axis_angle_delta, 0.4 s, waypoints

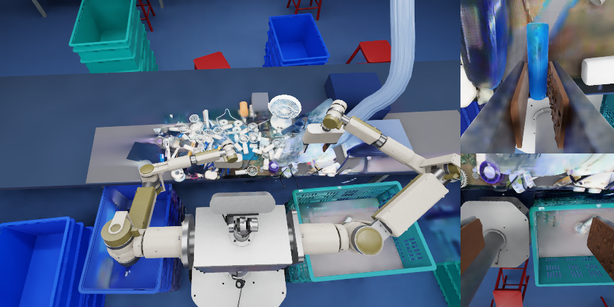R 424 -363 334, -2 1 -100, 1 -100 -1, 84. L 459 42 35, 0 0 -100, -4 -100 0, 14. Camera -131 25 1338, 47 0 -88, -2 -100 -1

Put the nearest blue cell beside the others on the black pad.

right rotation: -0.04 0.95 -0.32 0.1
left position: 0.0 0.0 2.2; rotation: 0.30 -0.05 0.95 0.6; gripper: 1.0
